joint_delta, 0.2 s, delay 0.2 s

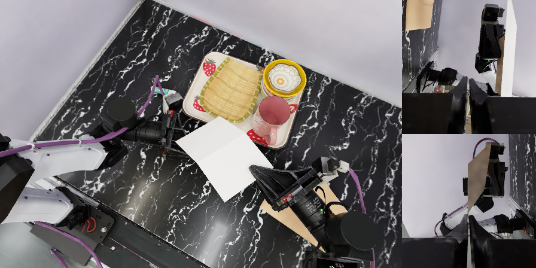R joints 19 77 34 37 -44 95, 284 -54 251, 45 89 -7, -17 1 -99, 1. L joints -13 88 25 53 56 -95, 273 79 181, 35 -93 -10, 25 -1 97, 3. Camera 148 1 766, 28 15 -95, 47 -88 0

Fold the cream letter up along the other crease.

R502500500493500500499 L503499507515502510501
